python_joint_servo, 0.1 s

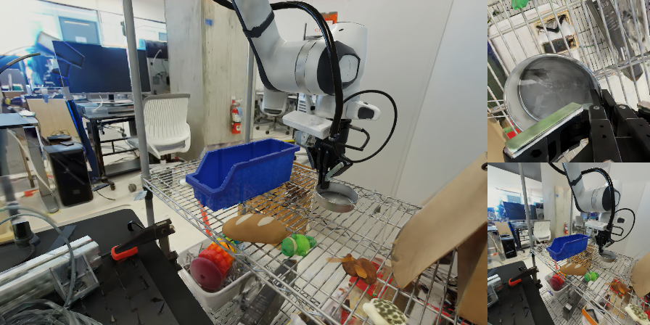R joints 8 50 -4 -84 4 136 15, 722 65 100, 3 1 -100, 22 98 1, 7. Camera 226 -239 352, 58 74 -35, 80 -60 4
arm.servo_j([0.137, 0.868, -0.062, -1.473, 0.067, 2.378, 0.270])
arm.gripper.move(0.007)

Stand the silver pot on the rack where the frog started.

arm.servo_j([0.134, 0.811, -0.062, -1.531, 0.067, 2.344, 0.265])
arm.gripper.move(0.000)
